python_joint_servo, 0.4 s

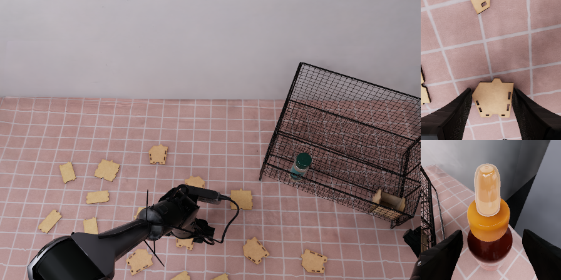R joints -48 82 -9 -1 -37 0, 214 -517 86, 59 -60 -54, -72 -69 -2, 75. L joints -44 110 -63 -2 44 -30, 251 65 13, 1 0 -100, -22 -97 0, 51. Camera 18 8 939, 47 0 -88, 0 -100 1
right.servo_j([-0.840, 1.438, -0.163, -0.011, -0.648, 0.006])
right.gripper.move(0.075)
left.servo_j([-0.760, 1.922, -1.098, -0.031, 0.773, -0.517])
left.gripper.move(0.051)

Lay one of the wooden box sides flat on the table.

right.servo_j([-0.830, 1.078, -0.129, -0.001, -0.322, 0.002])
right.gripper.move(0.076)
left.servo_j([-0.750, 1.884, -1.113, -0.029, 0.827, -0.519])
left.gripper.move(0.041)
